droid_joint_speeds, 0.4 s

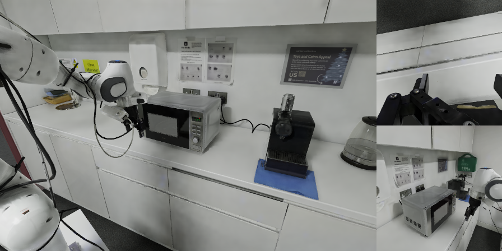R joints 8 -18 12 -136 8 127 8, 452 180 174, 14 7 -99, -13 99 5, 87. Camera 38 -539 580, 67 61 -42, 67 -74 -1

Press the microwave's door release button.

[0.05, 0.13, -0.36, 0.00, 0.53, 0.09, -0.87, 0.50]
